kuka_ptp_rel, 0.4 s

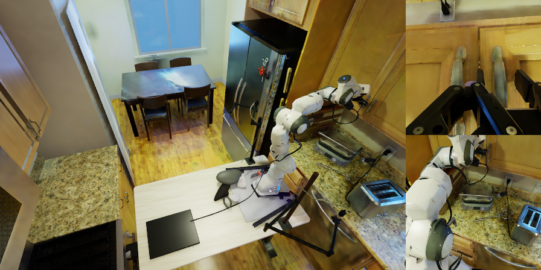R joints -9 -20 15 -112 -9 141 19, 617 66 595, 76 -8 -65, 12 99 1, 39. Camera -834 -745 1411, 23 70 -67, 95 -31 0

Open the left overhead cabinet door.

PTP_REL {A1 -0.52, A2 -0.06, A3 0.46, A4 0.00, A5 0.15, A6 -0.04, A7 0.12}
GRIP(0.1)
